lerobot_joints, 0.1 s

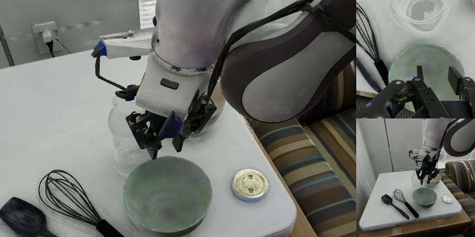R joints -14 33 26 -118 -27 155 -123, 609 145 141, 15 6 -99, -44 -89 -12, 40. Camera 329 478 683, 41 -54 -74, -80 -61 0
{"j1.pos": -13.8, "j2.pos": 33.3, "j3.pos": 26.0, "j4.pos": -117.8, "j5.pos": -26.7, "j6.pos": 154.6, "j7.pos": -123.2, "grip.pos": 45}

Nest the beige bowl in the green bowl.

{"j1.pos": -15.7, "j2.pos": 32.6, "j3.pos": 26.5, "j4.pos": -119.0, "j5.pos": -25.7, "j6.pos": 154.9, "j7.pos": -124.0, "grip.pos": 45}
